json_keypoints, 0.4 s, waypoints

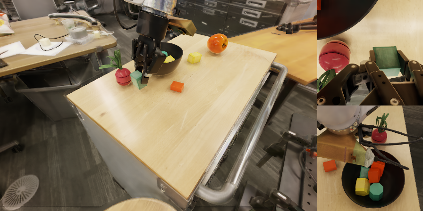R 640 135 59, 7 36 -93, -96 27 3, 37. Camera 359 392 313, 46 -54 -70, -78 -63 -2
{"arm": {"points": [631.3, 92.2, 170.7, 667.2, 127.0, 57.9, 612.1, 142.7, 59.8]}}

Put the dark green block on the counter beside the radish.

{"arm": {"points": [627.2, 88.3, 146.5, 648.5, 131.3, 36.1, 629.2, 136.6, 36.2]}}
